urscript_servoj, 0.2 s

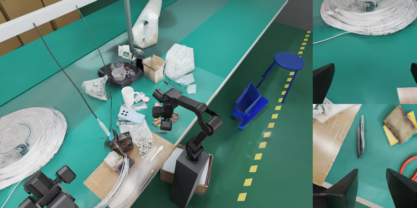R joints -12 77 59 -67 -1 -42, 228 -335 101, 9 -1 -100, 51 -86 5, 31. L joints 0 70 74 -44 1 1, 355 289 274, 77 -1 -64, -2 -100 0, 86. Camera -142 250 1052, 39 -53 -75, -80 -60 0
servoj([-0.2008, 1.3355, 1.0252, -1.1657, -0.0139, -0.7356]) # right
rq_move(164) # right
servoj([0.0038, 1.2229, 1.2943, -0.7631, 0.0170, 0.0149]) # left
rq_move(0) # left

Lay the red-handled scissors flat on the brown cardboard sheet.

servoj([-0.4411, 1.4102, 1.0813, -1.1283, -0.0672, -0.7575]) # right
rq_move(163) # right
